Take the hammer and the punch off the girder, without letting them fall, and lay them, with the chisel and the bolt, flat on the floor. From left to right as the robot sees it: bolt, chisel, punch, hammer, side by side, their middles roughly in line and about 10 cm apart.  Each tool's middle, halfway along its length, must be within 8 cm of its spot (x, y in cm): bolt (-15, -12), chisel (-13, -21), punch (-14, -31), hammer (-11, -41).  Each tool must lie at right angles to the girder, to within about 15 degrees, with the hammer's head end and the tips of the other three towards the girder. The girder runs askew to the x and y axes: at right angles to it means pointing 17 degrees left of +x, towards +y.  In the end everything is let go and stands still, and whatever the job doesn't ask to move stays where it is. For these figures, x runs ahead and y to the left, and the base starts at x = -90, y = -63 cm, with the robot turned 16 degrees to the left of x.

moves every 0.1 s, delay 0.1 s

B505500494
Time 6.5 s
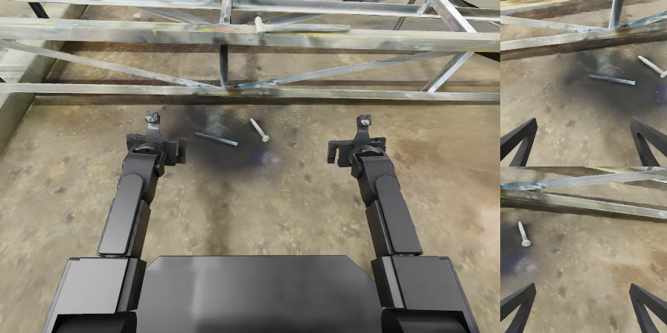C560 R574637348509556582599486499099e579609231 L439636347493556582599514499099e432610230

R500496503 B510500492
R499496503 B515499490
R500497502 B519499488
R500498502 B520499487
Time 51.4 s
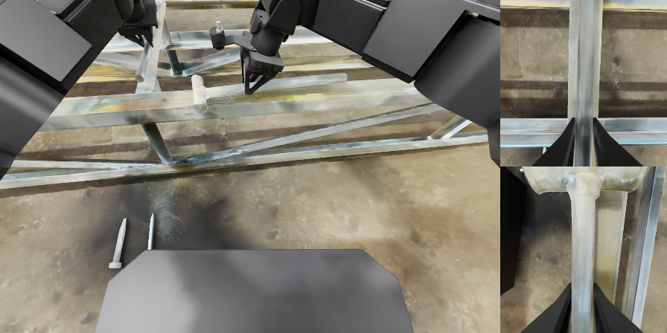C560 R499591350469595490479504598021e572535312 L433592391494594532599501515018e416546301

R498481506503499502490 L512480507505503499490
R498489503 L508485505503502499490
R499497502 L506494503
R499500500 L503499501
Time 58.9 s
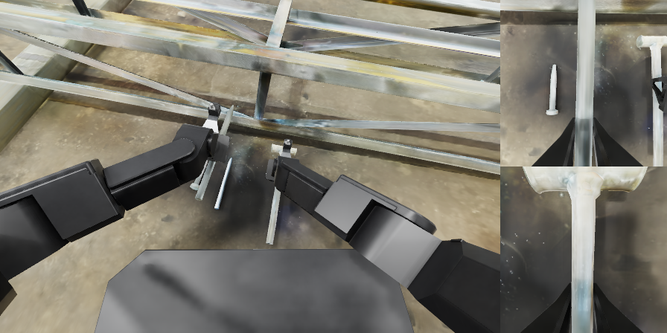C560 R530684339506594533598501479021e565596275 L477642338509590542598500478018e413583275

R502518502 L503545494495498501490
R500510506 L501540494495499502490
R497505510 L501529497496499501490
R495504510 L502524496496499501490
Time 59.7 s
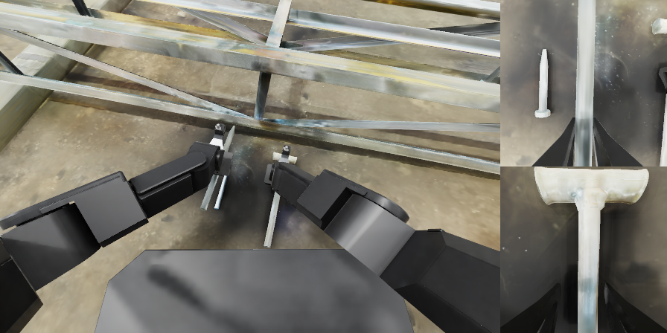C560 R530690343507594534597501477050e556594279 L477657338506593537598502479018e420588274

R501509489498498498500 L504507494
R501509489497498498500 L504507494
R501508491498498498500 L504506495
R501505494 L502504497
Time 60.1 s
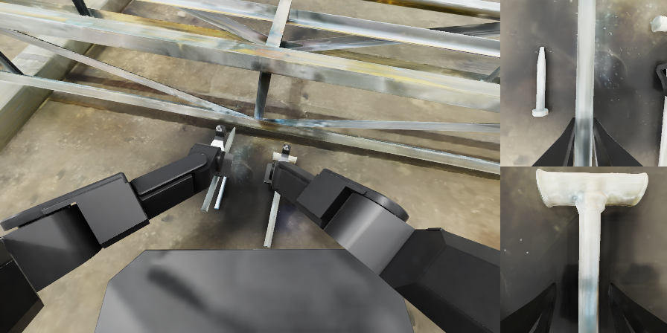C560 R530690342508594534597500477055e556594279 L478659336507593536598501479018e420589274

R500503496
R500503497
R501503497
R501503497
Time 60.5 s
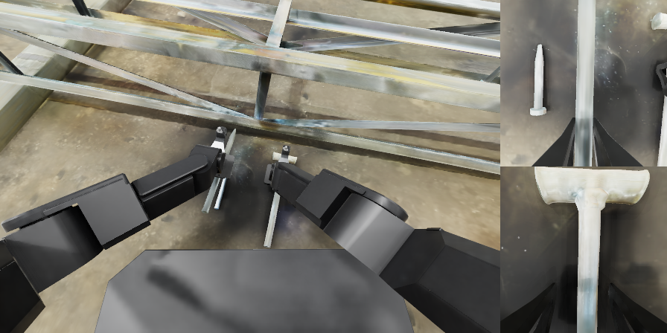C560 R530691342508594534598499478055e555594279 L478659336507593536598501479018e420589273

R500502497
R500502498
hold
hold
hold
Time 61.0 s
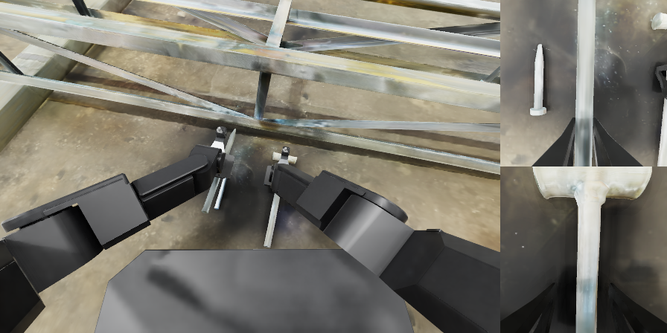C560 R530691341508594533598499479055e556594279 L478659336507593536598501479018e421589273

R501489501500500500505 L503503500
R501478501500500500505 L506505499
R502463503502499502506 L508507498
R504455503 L508508497
R513450500504498502506 L509513495
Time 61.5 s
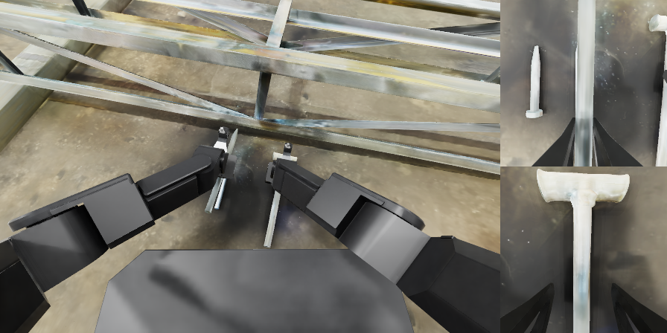C560 R532680340510595530597497477061e567595275 L481660336507593536598500480018e423590274

R521451495504498502505 L512516493
R535458489503498502506 L519523491
R541464485 L526527489
R543465485502499501506 L531535487
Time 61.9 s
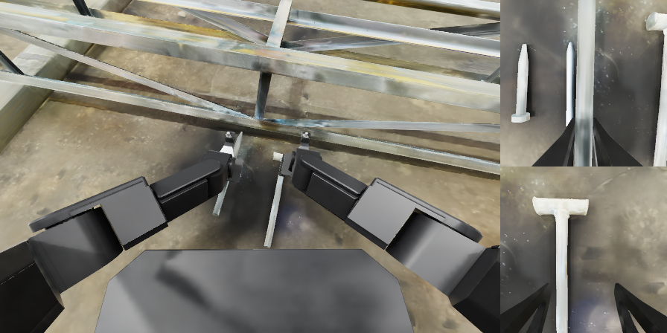C560 R543665337508594532598499478067e584593271 L486665336508593537598500481018e429593274

R540465485502499501505 L533541486
R535469487502499501507e539489478 L526545486498501502490
R531473489501499501505e533490479 L517545487498501503490
R522481491500501502506 L505540490497500503490
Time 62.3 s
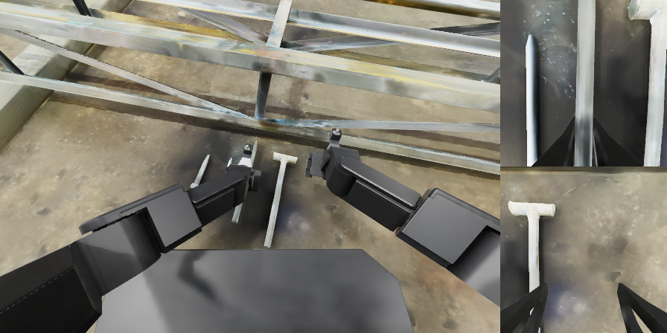C560 R560653329508594532598498479075e603588264 L501680333510592538598498479018e445597274

R518483497 L497534492497500503490
R510489501 L494525496499500503490
R505495501 L495518498
R502499500 L498514500
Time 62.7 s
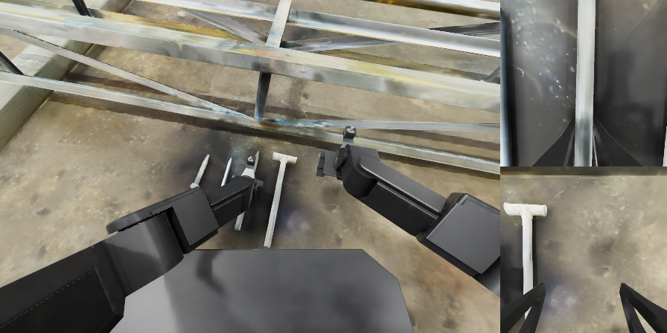C560 R565649329508594533598499479078e608586261 L501690331508593537598500479018e453597274

R502499500 L499512500
R502499501 L498507502499500501533
R502499501 L495506500499500502533
R502499501 L493505498499500502528
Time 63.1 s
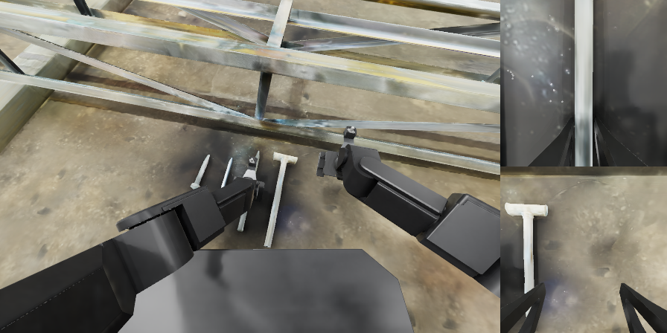C560 R565649329508594533598499479078e608586260 L502692332509593537598499479032e457597275

L494504499499500502509
L494504499
L494503499
L496502499
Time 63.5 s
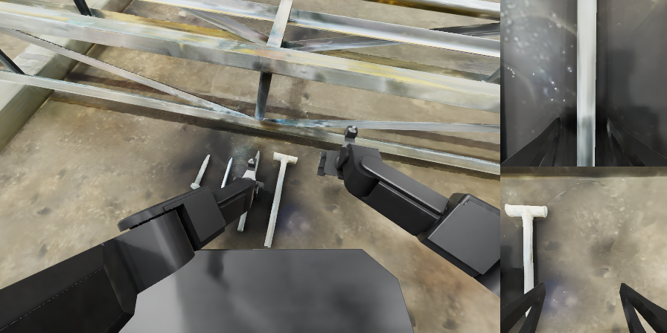C560 R565649329508594533598499478078e608585260 L502692331508593536598500479050e457596275

L498502500
L497501500
L497501500
L499501499
L498502500
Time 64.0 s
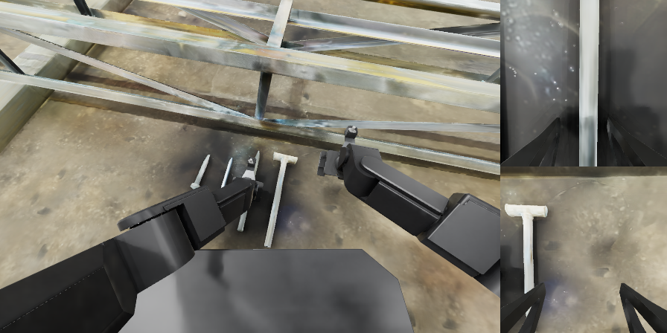C560 R565649329508594533598499478078e608585260 L501692331508593536598500479050e456596275

L498502500
L498501500
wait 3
L501490500
L500479500
L503464501502502498507
L499458499502502499507
L494451497502502498510
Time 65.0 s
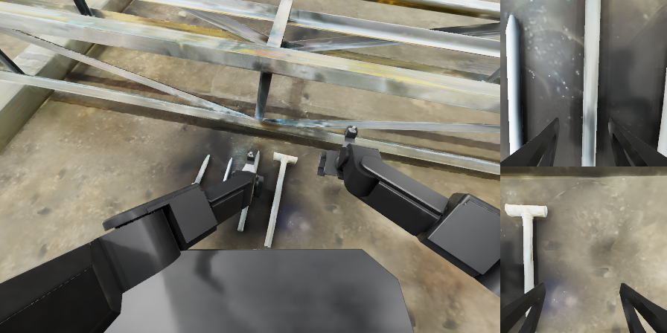C560 R565649329508594533598499478078e608585260 L500682333505594535598501481054e449596275

L490448495502503497507
L480449496503503498510
L472452497503502499507
L474459499502502499511e461493493
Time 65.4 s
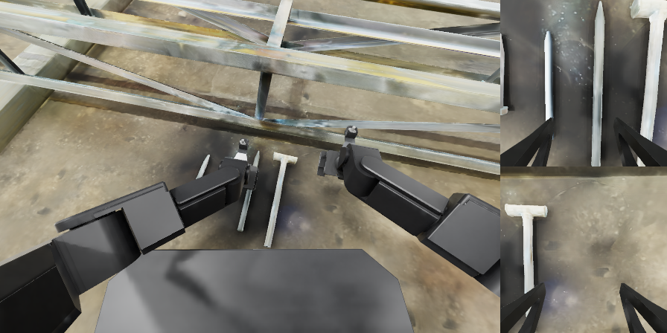C560 R565649329508594533598499478078e608585260 L491663330507594534598500480067e432594273

L477462503503502499508e467492493
L484471502502499497511
L485478501503499499507
L489487503
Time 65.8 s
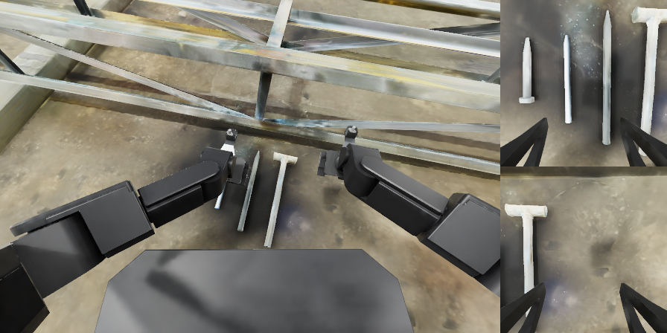C560 R565649329508594533598499478078e608585260 L485652329508594534598500479079e422591272

L494493504
L496496504
L496496504
L495497504
L496497504
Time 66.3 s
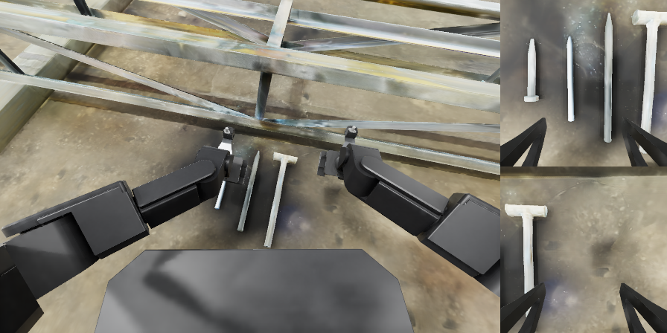C560 R565649329508594533598499478078e608585260 L485651329508593535598500478079e420590272

L496498503
L497499502
L498500500
hold
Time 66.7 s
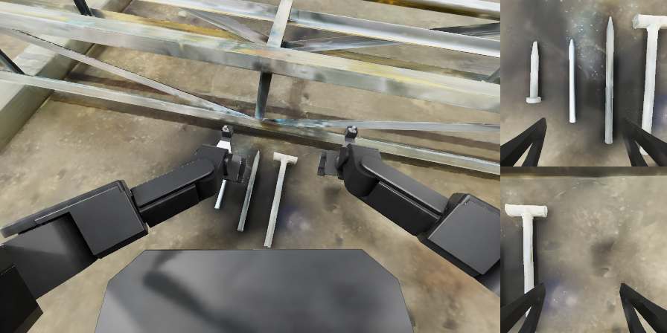C560 R565649329508594533598499478078e608585260 L484650330508593536598500479079e420590271

hold
hold
hold
L499502499
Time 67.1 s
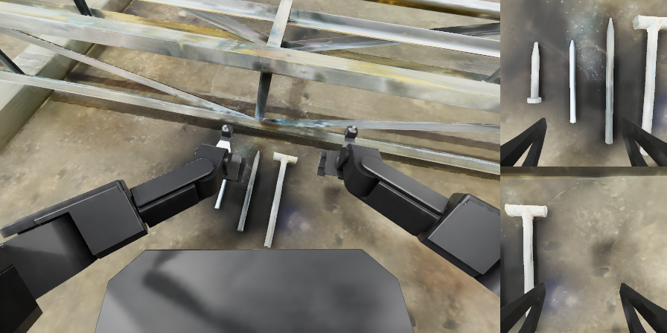C560 R565649329508594533598499478078e608585260 L484650330508593537598500479079e420590271

hold
hold
hold
hold
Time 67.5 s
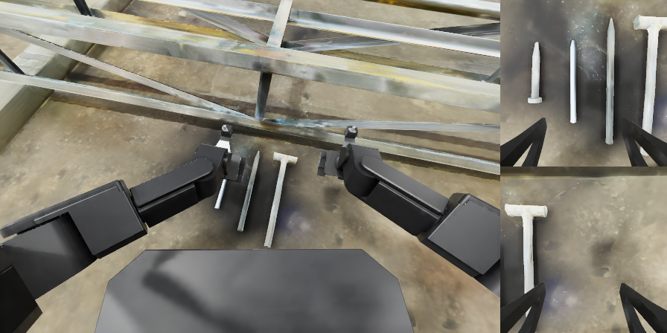C560 R565649329508594533598499478078e608585260 L483650330507593537598500479079e420590271

hold
hold
hold
hold
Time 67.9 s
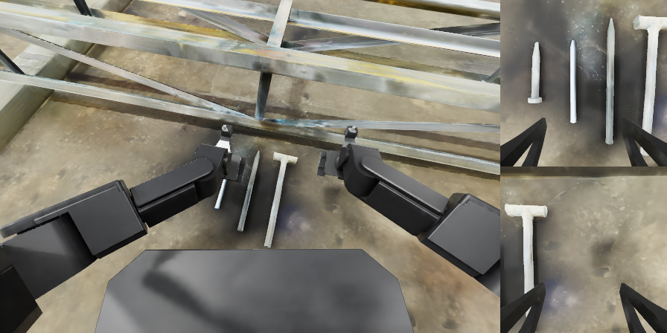C560 R565649329508594533598499478078e608585260 L483650330507593537598500479079e420590271

done
